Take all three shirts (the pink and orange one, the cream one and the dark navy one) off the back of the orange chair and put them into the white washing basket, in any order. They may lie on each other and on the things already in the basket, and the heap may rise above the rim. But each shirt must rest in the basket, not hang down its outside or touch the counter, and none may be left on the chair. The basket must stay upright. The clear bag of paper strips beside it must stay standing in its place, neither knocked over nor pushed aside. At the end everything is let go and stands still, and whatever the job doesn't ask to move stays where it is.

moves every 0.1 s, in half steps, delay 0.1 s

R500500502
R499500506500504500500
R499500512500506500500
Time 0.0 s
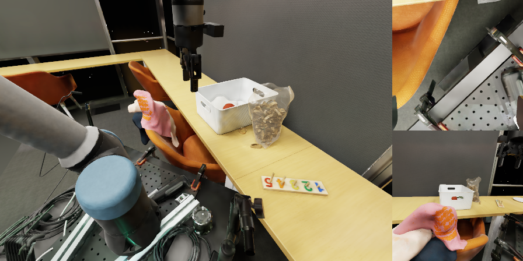C538 R495549372497600501530501405085

R497500522500512500500
R497500532500516500500
R494500542498522500500
R492500552498526500500
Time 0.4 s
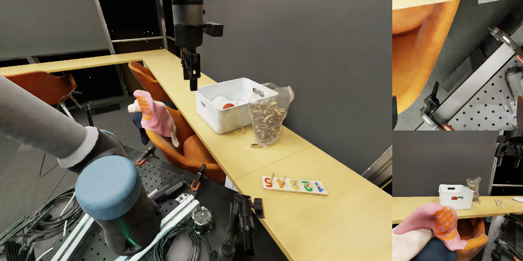C538 R495549374498600501526501403085

R488502561498530500500
R486502571498534500500
R480504578498538500500
R476506587498542500500
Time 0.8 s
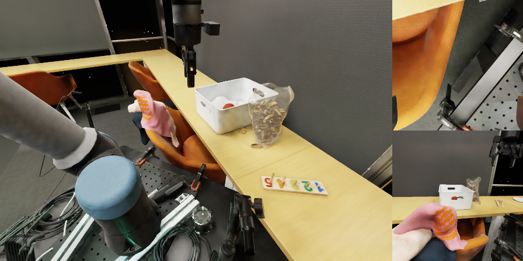C538 R494549381498600500514501401085

R470510594498546500500
R465512601498548500500
R457516607498550500500
R447518613498552500500
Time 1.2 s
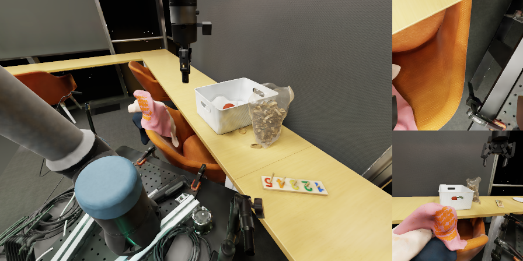C538 R490550394498600500493500400085

R440522618498554500500
R431524620498556500500
R423528622498558500500
R413532622498558500500
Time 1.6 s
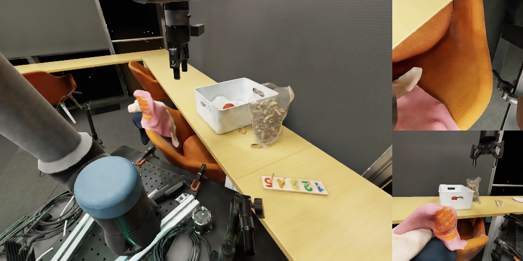C538 R485552406498600500474499403085

R405536620498558500500
R397540618500558498500
R390542614500558498500
R385544609500556498500
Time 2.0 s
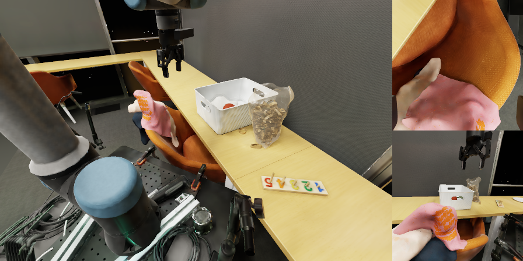C538 R472556422499600500449499414085

R380546604498556500500
R375548596498554500500
R373550590498552500500
R372552583500550500500
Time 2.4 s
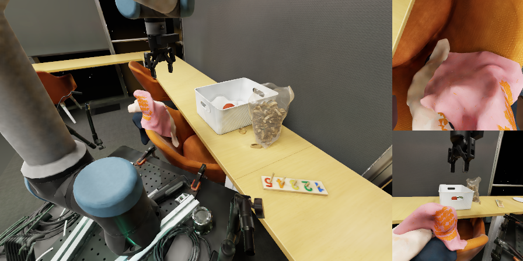C538 R460561433499600500432499426085

R374550574500546500500
R378550566500544500500
R384548558500540500500
R390546551500538500500
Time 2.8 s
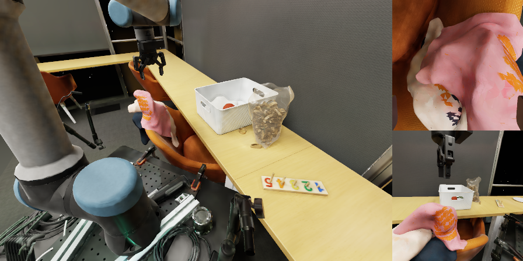C538 R445567443499600500419499441085

R400542543498534500500
R410538535498528500500
R424532528498524500500
R440526521500518500500
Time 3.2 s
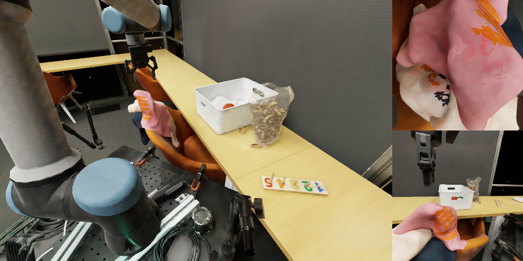C538 R432572449499600500411499455085

R456520514500514498500
R472514508500508498500
R483510504
R491506502
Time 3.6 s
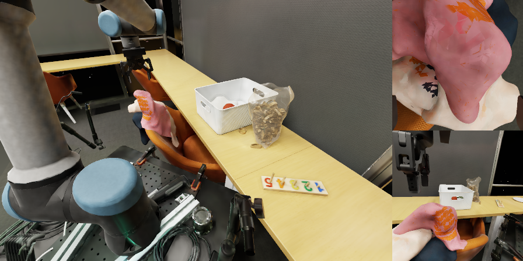C538 R427574450500600500409500459085

R496504501
R498504500
hold
hold
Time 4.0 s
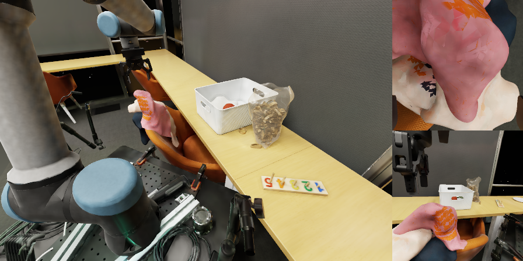C538 R427574450500600500408500460085

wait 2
R500512498
R499524496
R499536496
R499544494
R499548494502500500500
R501550494
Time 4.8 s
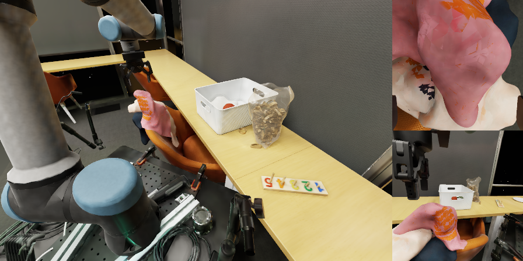C538 R427578450500600500408500460085

R501550494
R501540496
R501542496
R500542498
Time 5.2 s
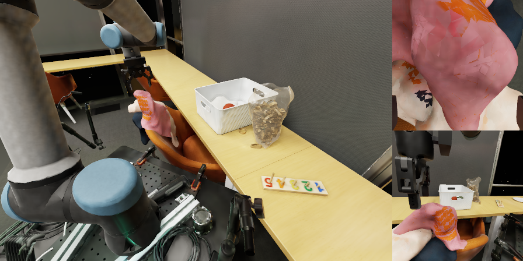C538 R427584450500600501408501460085

R500546498
R500548498
R500550498
R500552498
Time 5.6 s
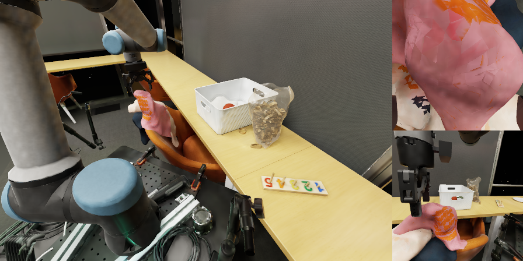C538 R427589450500600501408501460085

R500550498
R500544498500498500493
R500540498500498500493
R500528498500498500460
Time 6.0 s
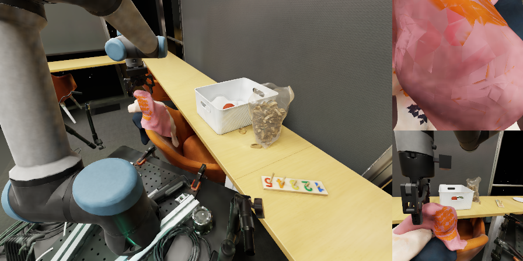C538 R427595450500600501409501460085

R500520498500500500460
R500512498500500500460
R500506498500500500460
R500504498500500500460
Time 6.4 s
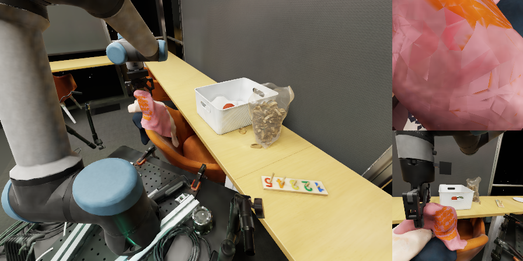C538 R427596450500600502409501459064

R500504498498500500460
R498504498498500502460
R498504498498500502460
R499504496498500502460
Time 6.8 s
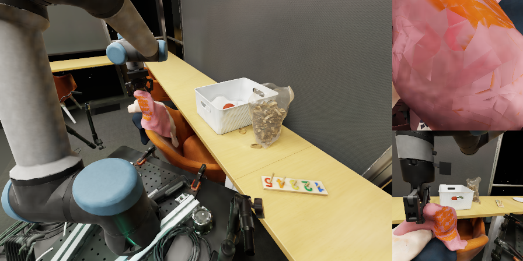C538 R427597450501600502409501459051

R499504496
R499504496
R498504498
R498504498
R498470498
R498436498
R498392498
R500354498
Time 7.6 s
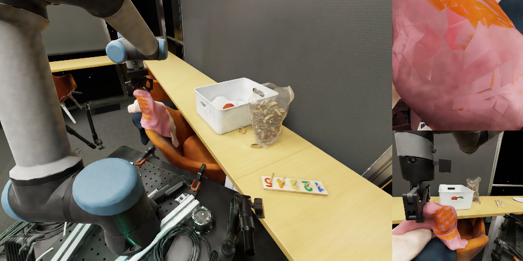C538 R427593450500600501409501459050

R500326498504496493490
R500358498504496493490
R502348498506490485490
R502340498508484473490
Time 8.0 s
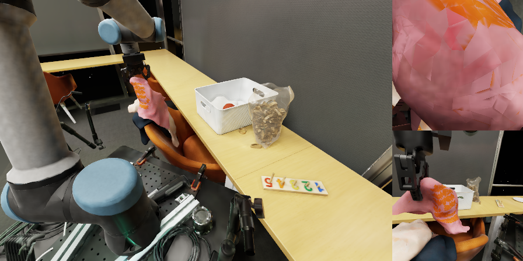C538 R427575450503600502409503458050

R504324499511476461490
R502356498510480467490
R506346499511476461490
R510338500512474458490
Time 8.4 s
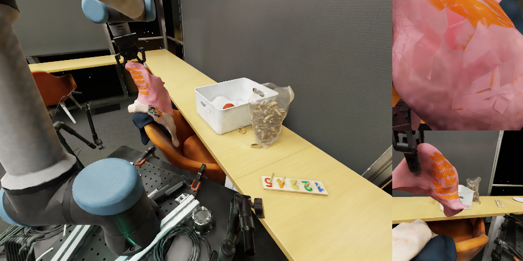C538 R427559450514599505414515452050

R523322505513470452490
R521356505511476460490
R533348508514474458490
R554350514514474456490
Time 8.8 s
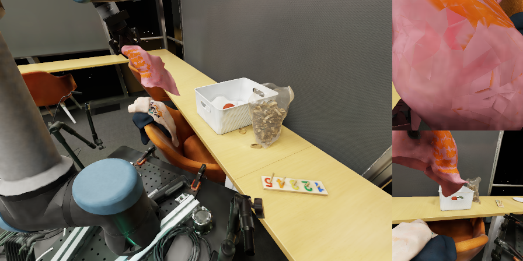C538 R429540451532594513425534444050

R576340519516470450490
R566372517511476460490
R581370514512476458490
R594370511512476458490
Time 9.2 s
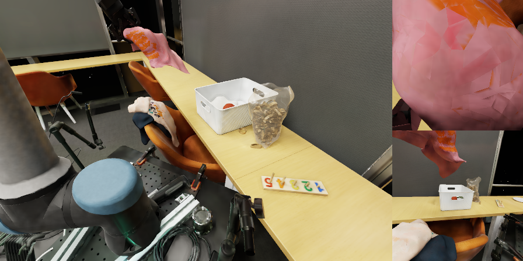C538 R437524453547586522439549438050

R578396508510480467490
R561422504508486475490
R537452500505492487490
R521474499502496492490
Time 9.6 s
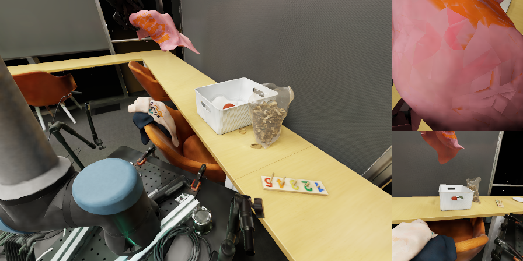C538 R445512454555578529451559436050

R513486497
R509490498
R507494497
R502496498
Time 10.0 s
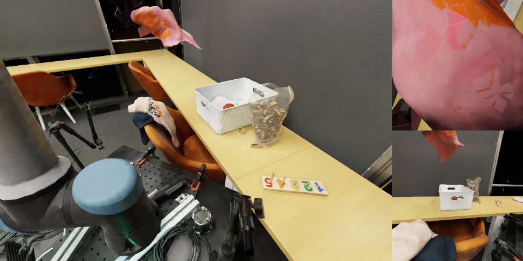C538 R446511454556577530453560435050

hold
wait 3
R505506503
R527524516
R560552534500502502490
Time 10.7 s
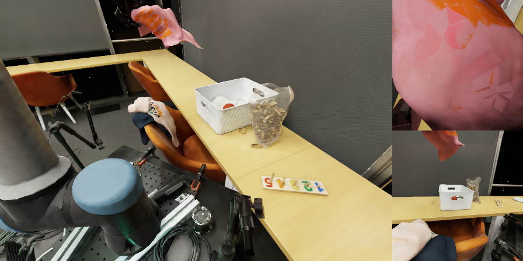C538 R447510454557577530453560436050

R601586552499502504490
R645620566
R687650572497502505490
R655624556
